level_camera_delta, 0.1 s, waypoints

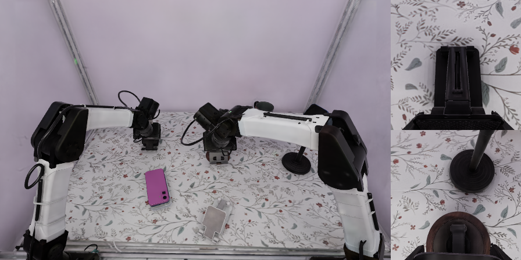R 76 536 547, 1 82 57, 100 -1 0, 68. L -218 602 687, -7 80 59, 100 6 3, 69. Camera 668, -1 64 77, 100 2 0

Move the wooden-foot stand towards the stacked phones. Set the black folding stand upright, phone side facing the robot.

R475574532507508499485 L517508513506506494483
